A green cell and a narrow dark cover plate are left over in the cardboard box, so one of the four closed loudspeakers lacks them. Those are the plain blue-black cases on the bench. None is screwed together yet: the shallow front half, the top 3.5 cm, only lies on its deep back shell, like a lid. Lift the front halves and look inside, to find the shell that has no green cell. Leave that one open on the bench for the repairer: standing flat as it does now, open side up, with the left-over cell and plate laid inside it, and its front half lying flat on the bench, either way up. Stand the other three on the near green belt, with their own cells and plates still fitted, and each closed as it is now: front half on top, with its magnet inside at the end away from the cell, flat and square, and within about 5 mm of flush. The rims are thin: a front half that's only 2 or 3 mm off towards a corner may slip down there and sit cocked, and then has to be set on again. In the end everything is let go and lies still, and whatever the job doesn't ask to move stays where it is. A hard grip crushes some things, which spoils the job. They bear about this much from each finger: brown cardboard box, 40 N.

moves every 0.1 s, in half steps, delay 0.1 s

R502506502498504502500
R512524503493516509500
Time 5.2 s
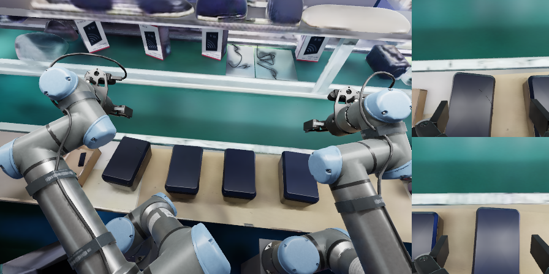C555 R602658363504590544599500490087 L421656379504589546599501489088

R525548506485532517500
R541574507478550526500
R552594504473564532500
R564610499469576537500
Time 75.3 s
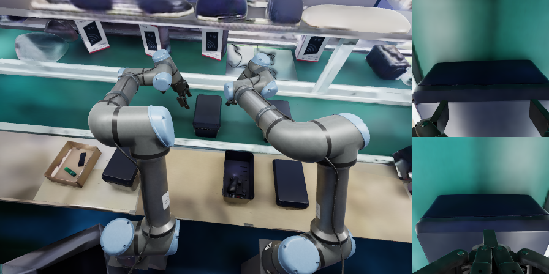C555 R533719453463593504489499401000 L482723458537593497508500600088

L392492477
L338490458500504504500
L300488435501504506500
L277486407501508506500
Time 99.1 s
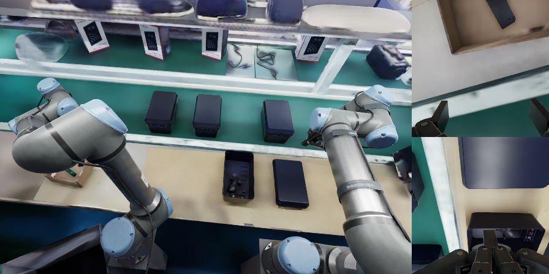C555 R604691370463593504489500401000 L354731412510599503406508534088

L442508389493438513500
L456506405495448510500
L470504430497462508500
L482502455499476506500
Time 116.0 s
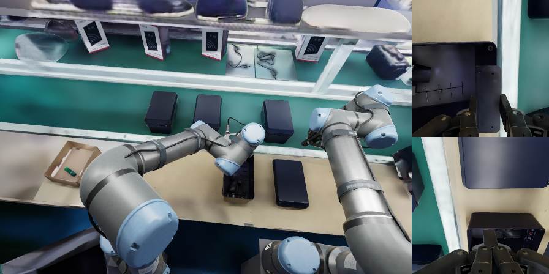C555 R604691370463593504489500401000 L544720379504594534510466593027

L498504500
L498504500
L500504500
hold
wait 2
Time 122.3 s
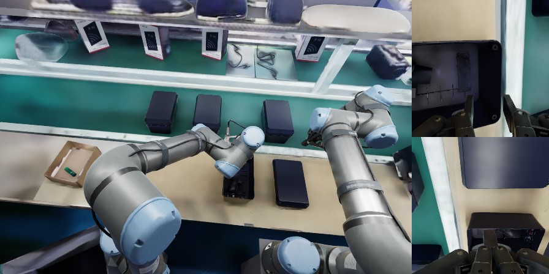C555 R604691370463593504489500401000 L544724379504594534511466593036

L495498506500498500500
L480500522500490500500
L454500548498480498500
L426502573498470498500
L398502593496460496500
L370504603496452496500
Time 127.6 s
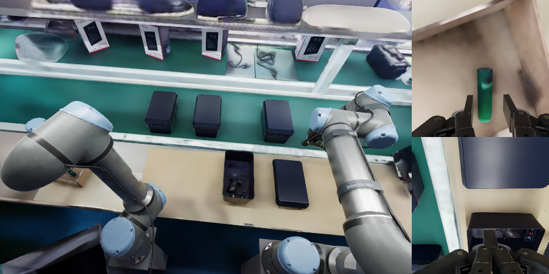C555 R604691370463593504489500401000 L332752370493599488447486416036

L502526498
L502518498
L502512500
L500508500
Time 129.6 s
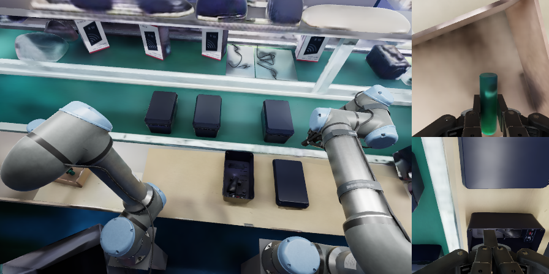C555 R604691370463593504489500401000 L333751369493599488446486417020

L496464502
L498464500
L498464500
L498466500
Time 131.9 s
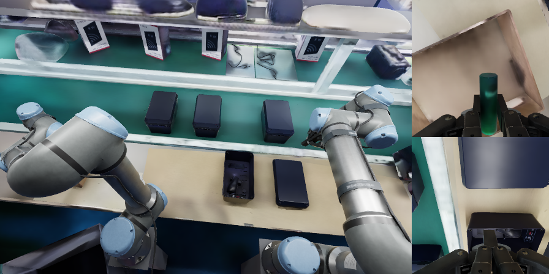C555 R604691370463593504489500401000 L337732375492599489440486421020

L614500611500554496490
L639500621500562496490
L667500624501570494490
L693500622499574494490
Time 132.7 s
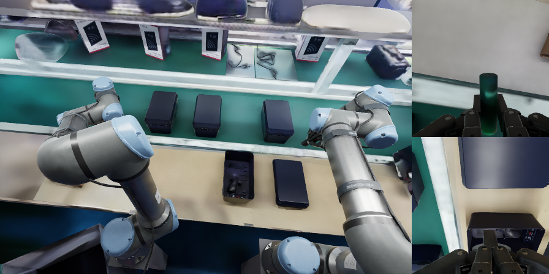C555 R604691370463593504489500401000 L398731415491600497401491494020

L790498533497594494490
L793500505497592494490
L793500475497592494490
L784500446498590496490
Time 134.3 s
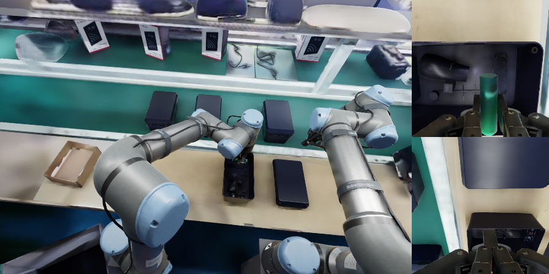C555 R604691370463593504489500401000 L543729371500600500510500599020

hold
hold
hold
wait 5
L500512500
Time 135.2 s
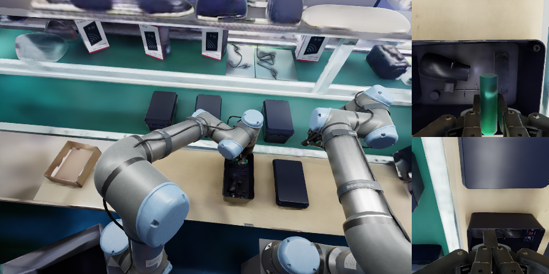C555 R604691370463593504489500401000 L543729371500600500511500599020

L500524500
L500532498
L500532498
L500532500
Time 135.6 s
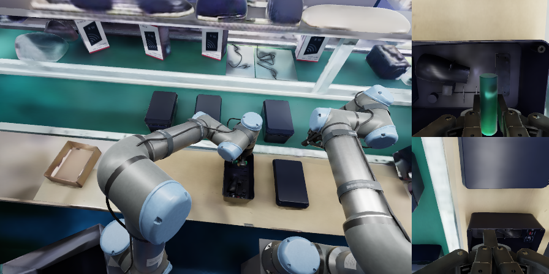C555 R604691370463593504489500401000 L543733371500600500511500599020

L500534500
L500534500
L500530500
L500530500
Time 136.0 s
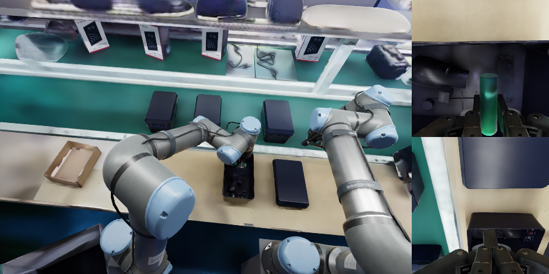C555 R604691370463593504489500401000 L543739371500600500511500599020

L500530500
L500534500
L500532500
L500534500
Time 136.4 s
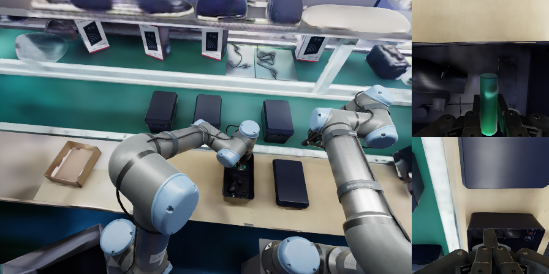C555 R604691370463593504489500401000 L543745371500600500511500599020

L500532500
L500534500
L500530500
L500528500
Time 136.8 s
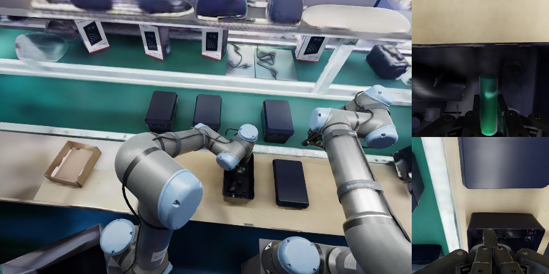C555 R604691370463593504489500401000 L543751371500600500511500599020

L500524500
L500518500
L500512500
L500504500500500500514
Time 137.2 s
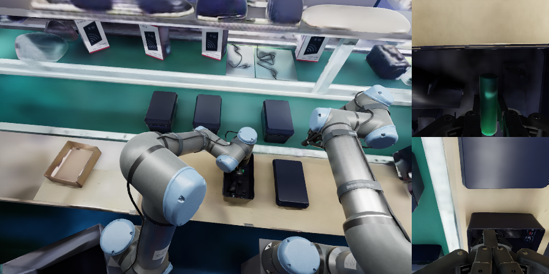C555 R604691370463593504489500401000 L543755371500600500511500599020

L500502500500500500509
L500498500500500500509
hold
hold
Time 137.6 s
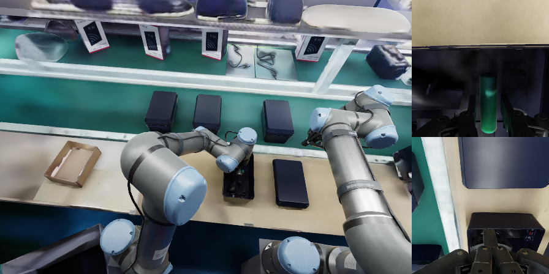C555 R604691370463593504489500401000 L543755371500600500511500599029

hold
L500486500
L500476500
L502466500
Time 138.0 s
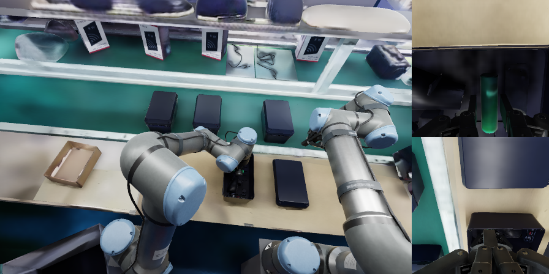C555 R604691370463593504489500401000 L543754371500600499511501599028

L502466502
L502464502
L502466502
L502464502
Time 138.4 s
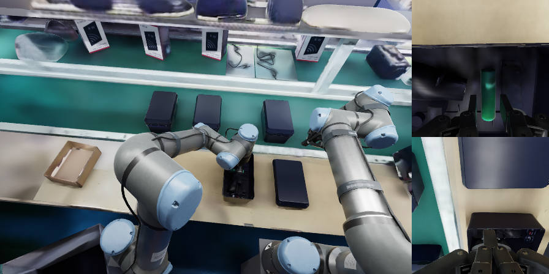C555 R604691370463593504489500401000 L543748371500600499511501599028

L502464500
L502464500
L502466500
L502466502
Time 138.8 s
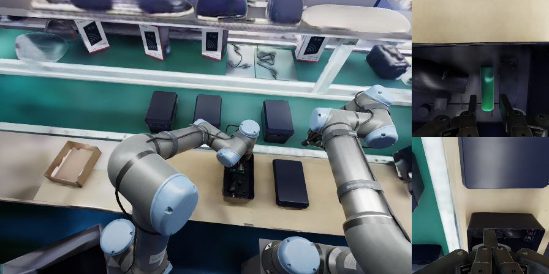C555 R604691370463593504489500401000 L543743371500600499511501599028

L502466502
L502464502
L500464500
L500464500
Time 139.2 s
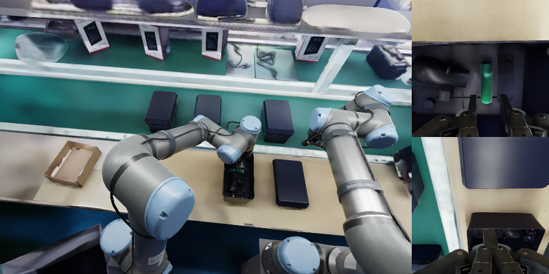C555 R604691370463593504489500401000 L543737371500600499511501599028

L500464500
L502464502
L502468502
L502468502502500500540
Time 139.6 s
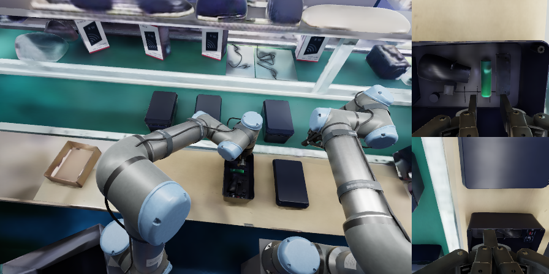C555 R604691370463593504489500401000 L543731371500600499511501599028

L502466500502500500540
L500464500502500500540
L500466500500500500540
L500478502500500500532
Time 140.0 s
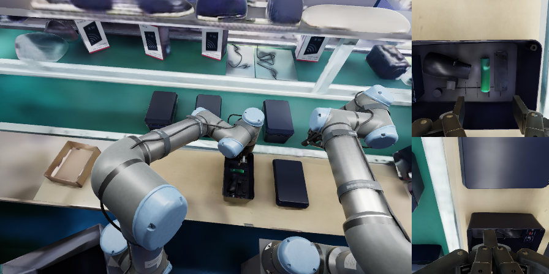C555 R604691370463593504489500401000 L543725371500600500511500599062

L502488502500500500519
L502498502500500500507
hold
hold
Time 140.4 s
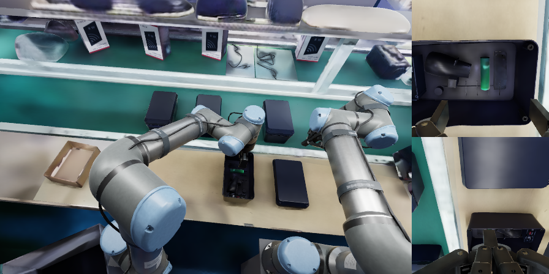C555 R604691370463593504489500401000 L543723371500600500511500599088

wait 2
L488496505
L452486522
L399472543
L346460557
L304454557
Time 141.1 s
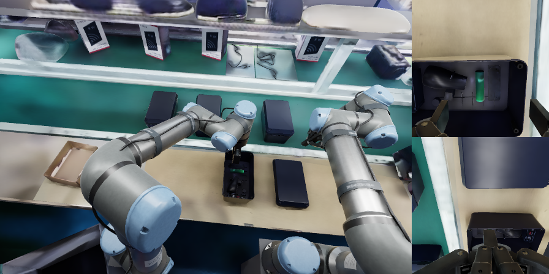C555 R604691370463593504489500401000 L532720376500600500511500599088

L273452544
L255456521
L251464495
L258476468
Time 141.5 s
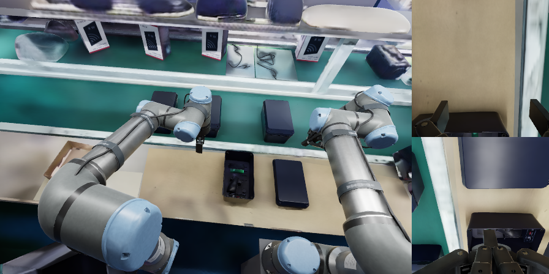C555 R604691370463593504489500401000 L492712383500600500511500599088

L278488445
L305498428
L339508419
L371514421
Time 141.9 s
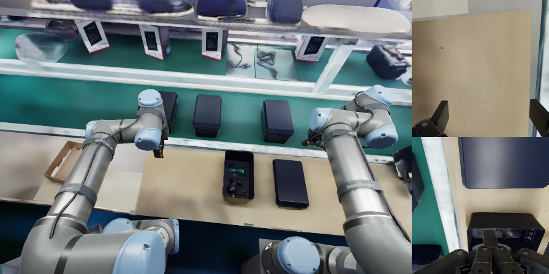C555 R604691370463593504489500401000 L453710373500600500511500599088

L404518428
L433516444
L461512463
L483506483
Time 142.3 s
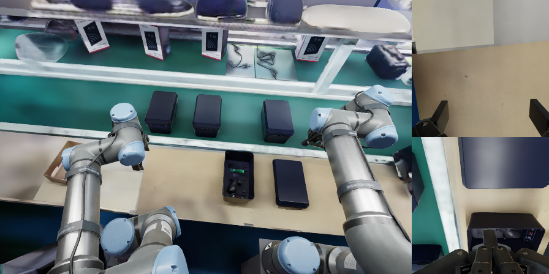C555 R604691370463593504489500401000 L436712361500600500511500599088

L496502494
hold
hold
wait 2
R500500500500500502540
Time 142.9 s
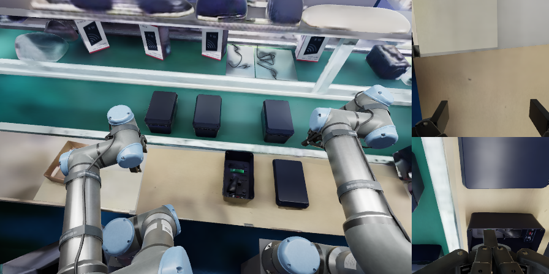C555 R604691370463593504489500401000 L434713360500600500511500599088

R500500500500500502540
R500500500500500502540
R500500500500500500540
R500500500500500500540
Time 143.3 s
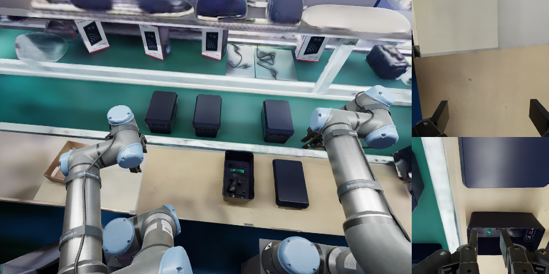C555 R604691370463593504489500401033 L434713360500600500511500599088

R500500500500500500540
R500500500500500500534
R500500500500500500521
R500500500500500500508
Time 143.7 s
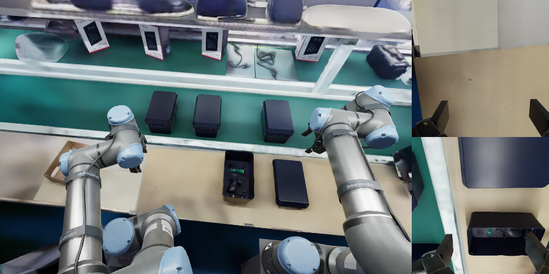C555 R604691370463593504489500401083 L434713360500600500511500599088

hold
hold
hold
hold
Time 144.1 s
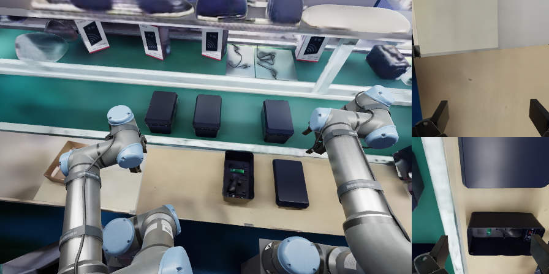C555 R604691370463593504489500401087 L434713360500600500511500599088

hold
hold
hold
hold
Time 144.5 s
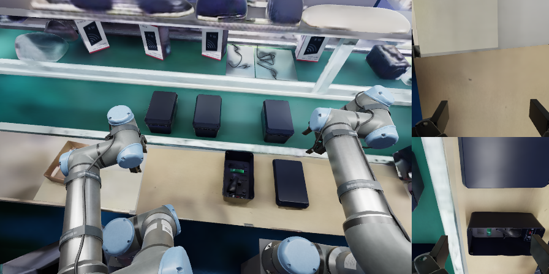C555 R604691370463593504489500401087 L434713360500600500511500599088

hold
hold
hold
hold
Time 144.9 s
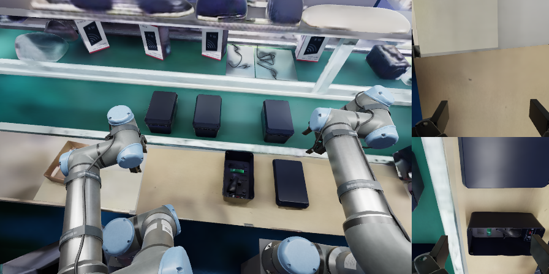C555 R604691370463593504489500401087 L434713360500600500511500599088

done
